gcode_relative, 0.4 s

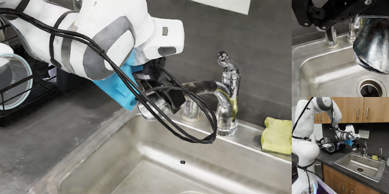R 645 -59 169, 43 -6 -90, -31 -95 -8, 88. Camera -39 -451 698, 70 45 -55, 54 -84 0

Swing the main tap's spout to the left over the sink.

G91 G1 X31.6 Y47.0 Z6.2 A7.1 B0.1 C-10.5 S88.3
